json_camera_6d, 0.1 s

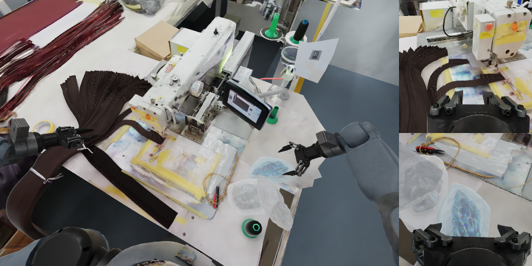R 345 129 846, -55 40 73, 3 -87 49, 99. L -424 1 790, 57 -17 81, 70 62 -36, 35. Camera 862, 0 -50 -87
{"right": {"position": [0.345, 0.129, 0.846], "rotation": [-0.836, -0.290, -0.466, 0.026, -0.869, 0.494], "gripper": 0.099}, "left": {"position": [-0.424, 0.001, 0.790], "rotation": [0.437, -0.768, -0.468, 0.697, 0.618, -0.364], "gripper": 0.035}}

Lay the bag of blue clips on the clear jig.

{"right": {"position": [0.334, 0.145, 0.861], "rotation": [-0.836, -0.292, -0.465, 0.021, -0.863, 0.504], "gripper": 0.100}, "left": {"position": [-0.424, 0.001, 0.790], "rotation": [0.438, -0.768, -0.468, 0.697, 0.619, -0.363], "gripper": 0.036}}
